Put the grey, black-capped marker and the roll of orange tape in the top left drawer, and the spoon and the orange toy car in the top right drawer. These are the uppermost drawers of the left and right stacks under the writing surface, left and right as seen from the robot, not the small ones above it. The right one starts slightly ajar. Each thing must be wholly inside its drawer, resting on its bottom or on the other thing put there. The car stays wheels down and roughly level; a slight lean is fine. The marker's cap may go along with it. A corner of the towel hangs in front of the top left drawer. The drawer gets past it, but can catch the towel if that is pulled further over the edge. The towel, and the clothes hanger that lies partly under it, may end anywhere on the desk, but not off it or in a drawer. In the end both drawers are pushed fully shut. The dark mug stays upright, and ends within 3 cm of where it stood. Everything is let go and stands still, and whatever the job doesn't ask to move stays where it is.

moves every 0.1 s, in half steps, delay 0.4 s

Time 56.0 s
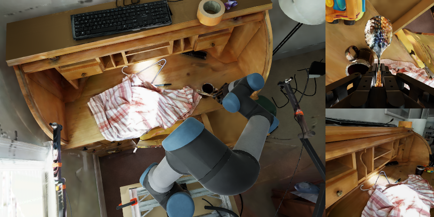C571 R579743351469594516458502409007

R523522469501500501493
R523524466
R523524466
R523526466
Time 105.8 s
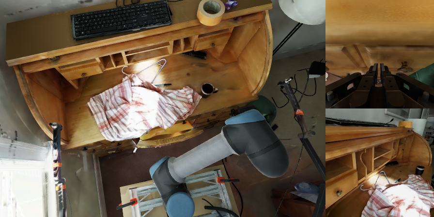C571 R623796348483579559596500527011

R477470480497500497528
R473470479497500497528
R470468478497500497528
R467468478497498497521
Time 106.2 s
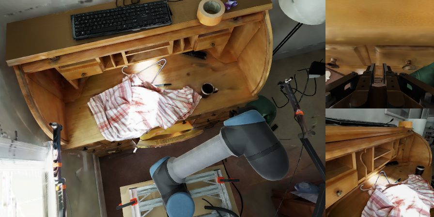C571 R621792346484580558596500527015

R466466480497498497507
R466466480
R464466481497498497500
R464468481497500497514
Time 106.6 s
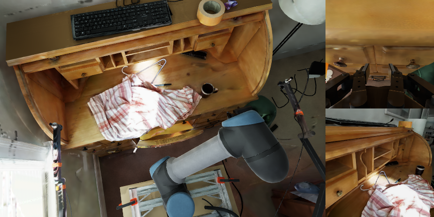C571 R618790343484580557596500527036

R463468482496500496514
R463468482496500496514
R461468484496500496514
R461468484497500497508
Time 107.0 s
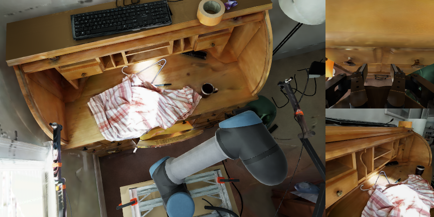C571 R613786341484581556596499528043

R461468484
R461470484497498497500
R464470484
R463472485497498497514
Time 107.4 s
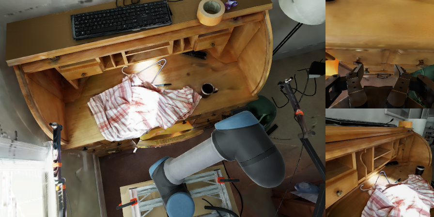C571 R608783339485582555596498528057

R463472485497500497514
R460472485497500497514
R458472486497500497514
R458472486497500497508
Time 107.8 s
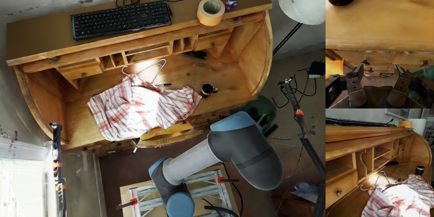C571 R604780337486583554596498528057

R458472486
R458472486497500497500
R462474488
R461474489496500498507
